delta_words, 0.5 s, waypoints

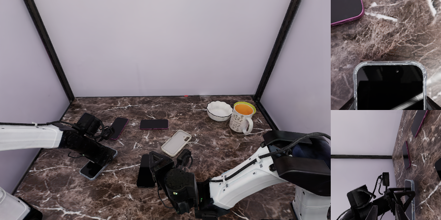R -46 509 361, -49 11 87, 12 99 -6, 23. L -264 626 449, 18 92 35, 88 0 -47, 75. Camera 666, -1 64 76, 100 1 0

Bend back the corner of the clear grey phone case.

R right 1 down 6 away 19 tipaway 0 close 1 L right 69 up 44 away 26 ccw 1 tipright 3 close 20
